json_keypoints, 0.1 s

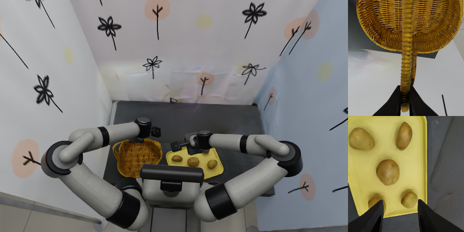R 237 -81 220, 8 10 -99, 95 30 11, 35. L 234 194 291, -1 27 -96, -99 -16 -3, 8. Camera -157 -1 1197, 51 1 -86, 7 -100 2
{"right": {"points": [226.9, -93.0, 338.6, 210.5, -89.2, 216.6, 262.6, -72.7, 222.5]}, "left": {"points": [235.8, 161.9, 406.6, 220.4, 192.0, 290.6, 248.0, 196.4, 291.5]}}

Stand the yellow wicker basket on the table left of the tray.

{"right": {"points": [226.7, -93.5, 338.2, 210.0, -89.8, 216.2, 262.9, -73.1, 222.2]}, "left": {"points": [233.6, 161.0, 401.5, 220.8, 191.8, 285.8, 240.6, 194.8, 286.2]}}
